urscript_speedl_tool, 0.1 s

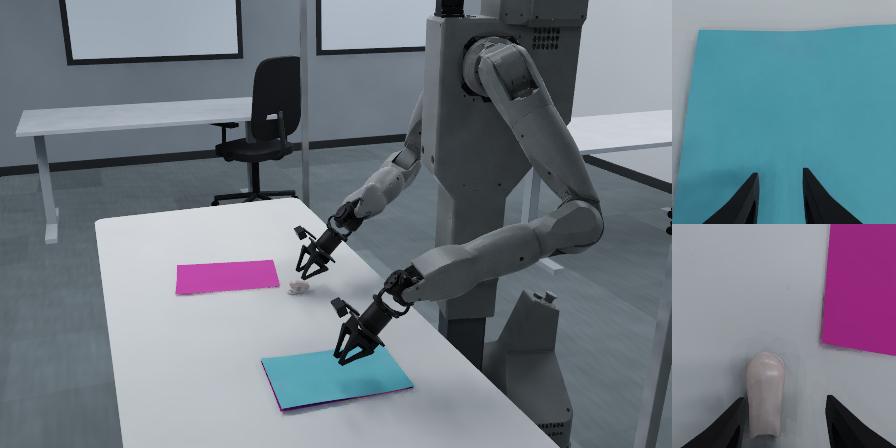R -98 814 1819, -65 73 -21, -33 -2 95, 49. L 11 810 1344, -66 72 -21, -30 0 95, 27. Base. Camera 869, 0 34 94, 100 0 0

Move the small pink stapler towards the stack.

speedl(in_tool([0.026, 0.035, 0.071, -0.11, 0.07, 0.10]), a=5) # right
rq_move(114) # right
speedl(in_tool([0.000, 0.000, 0.000, 0.00, 0.00, 0.00]), a=5) # left
rq_move(176) # left
set_base([0.000, 0.000, 0.00])
